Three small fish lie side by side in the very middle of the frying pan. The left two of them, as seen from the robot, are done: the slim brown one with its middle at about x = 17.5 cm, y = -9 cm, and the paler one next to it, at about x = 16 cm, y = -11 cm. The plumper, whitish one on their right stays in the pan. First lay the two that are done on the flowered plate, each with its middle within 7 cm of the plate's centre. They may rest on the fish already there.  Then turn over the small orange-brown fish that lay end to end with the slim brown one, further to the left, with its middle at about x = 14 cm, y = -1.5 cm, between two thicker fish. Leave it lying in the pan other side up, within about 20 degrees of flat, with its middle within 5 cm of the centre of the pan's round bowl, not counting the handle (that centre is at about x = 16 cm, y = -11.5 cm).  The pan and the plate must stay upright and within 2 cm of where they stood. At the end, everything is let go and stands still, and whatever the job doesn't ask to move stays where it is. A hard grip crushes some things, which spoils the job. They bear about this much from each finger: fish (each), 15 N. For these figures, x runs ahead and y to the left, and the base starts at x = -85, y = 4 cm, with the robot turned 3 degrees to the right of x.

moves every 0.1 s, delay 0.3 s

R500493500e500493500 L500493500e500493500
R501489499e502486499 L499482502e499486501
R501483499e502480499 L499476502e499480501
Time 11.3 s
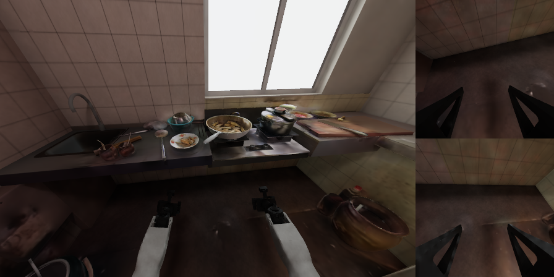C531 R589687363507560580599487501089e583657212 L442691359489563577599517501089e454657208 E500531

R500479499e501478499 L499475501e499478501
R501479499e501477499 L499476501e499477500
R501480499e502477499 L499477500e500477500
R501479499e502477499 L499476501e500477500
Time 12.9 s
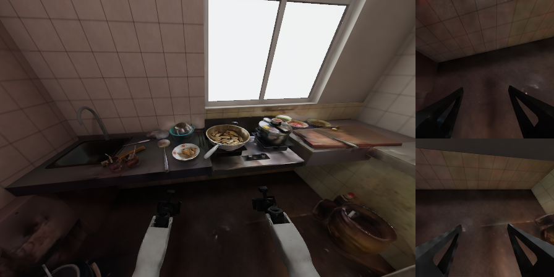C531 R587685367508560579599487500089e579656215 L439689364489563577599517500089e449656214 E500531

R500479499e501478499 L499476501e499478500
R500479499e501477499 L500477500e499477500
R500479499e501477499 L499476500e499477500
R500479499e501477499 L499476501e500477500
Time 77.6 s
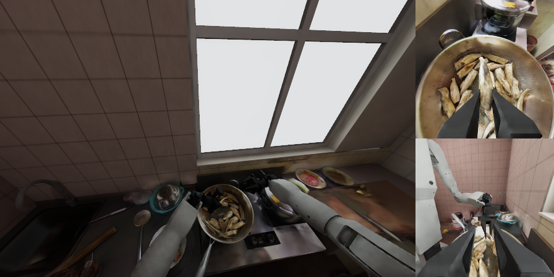C530 R549645360406485469469499595035e623621276 L521681355567569526539497408020e438651243 E500531

R502496502 L500518506494499517500
R502494503 L499519505494499516500
L498517505495499514500e517495515
R499502498 L500513504497500511500e532504501
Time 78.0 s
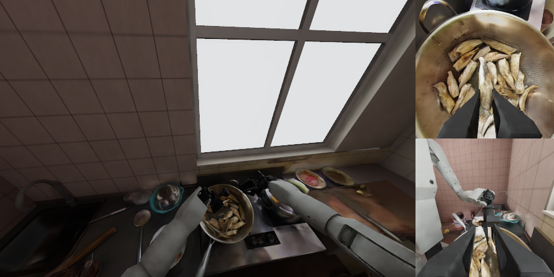C530 R548646359406485468468500595035e624620276 L522689356547586519540498408020e439648253 E500531

Re505492504 L505511501498500505500
Re505491504 L510513493
R501496502 L505512494
R501495503 L498509499e514504491
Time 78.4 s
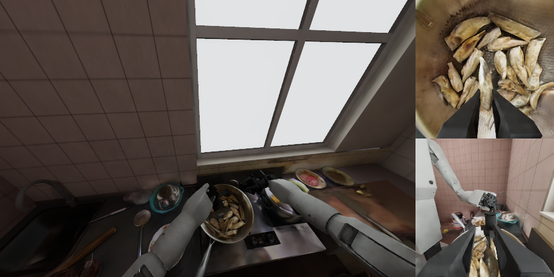C530 R548646359406485468468499595035e624619277 L519695359529594515542502409020e445646259 E500531

L498507501500499501500e516504491
R499501498 L505508497
L509508493
Re505491504 L503506497
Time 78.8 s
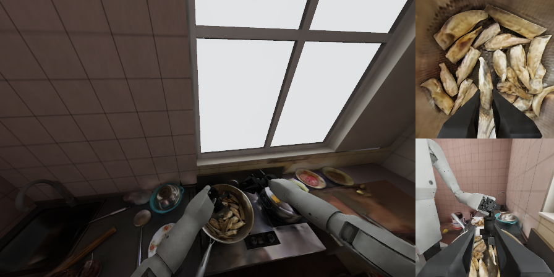C530 R549645360406485469468499595035e625617278 L519700359528595514542501409020e450648257 E500531

R501498500e504491504 L500502499e511501495
R502496502 L500500500e510501496
R501496502 L504500497
L506500496
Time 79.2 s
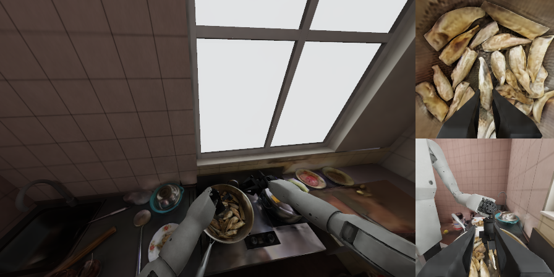C530 R548647359406485469468500595035e626617278 L521702358528595513541500409020e453649255 E500531

R499501498 L502500498
hold
hold
hold
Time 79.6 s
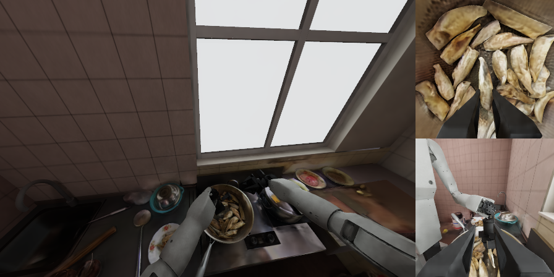C530 R549645359406485469468499595035e626616278 L521703358528595513542500409020e455649254 E500531

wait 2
L499507501500501501500
L499515501
L499516501499502501500
L501508500
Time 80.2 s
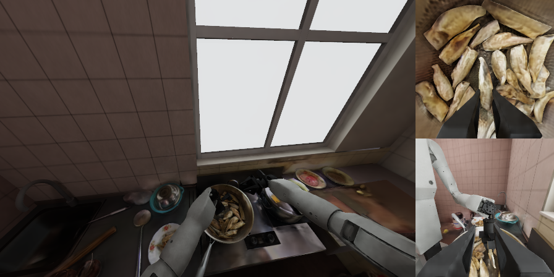C530 R548646359406485469468499595035e626616278 L521703357529595513541500409020e455650254 E500531

L500505502e516501494
L500505502e519502492
L506506499
L507507494
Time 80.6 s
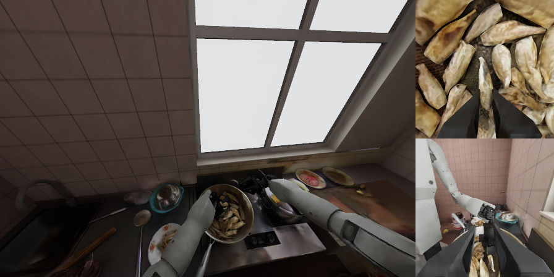C530 R549646359406485469468499595035e627616278 L519710357527596511539500408020e457650254 E500531

L501506497
L500505500e511500495
L500506500e513500494
L504505498
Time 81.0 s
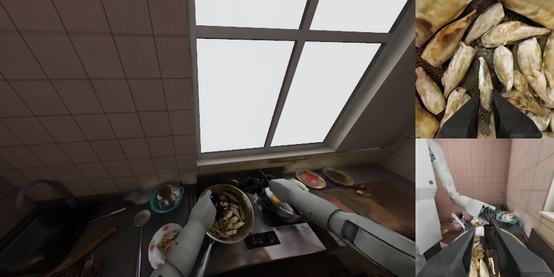C530 R549646359406485469468499595035e627616278 L521712358528595511539499408020e462650253 E500531

L505503496499501500515
L502500499500500500515
L501500500500500500509
hold
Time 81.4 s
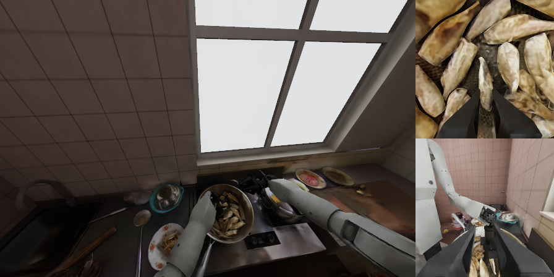C530 R549646359406485469468499595035e627616278 L520714358528595512539500408022e465651251 E500531

hold
hold
hold
hold
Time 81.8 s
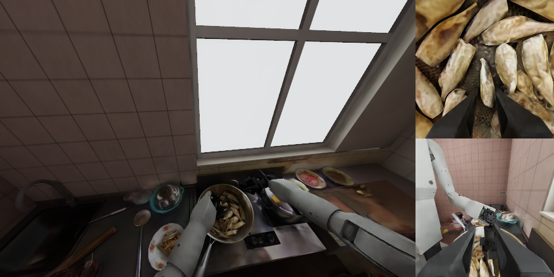C530 R549646359406485469468499595035e627616278 L520714358528595511539499408033e465651251 E500531

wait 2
L499492500
L499483499
L496468498
L491457499
L485452499e489500495
L482449499e491500496
L486448498
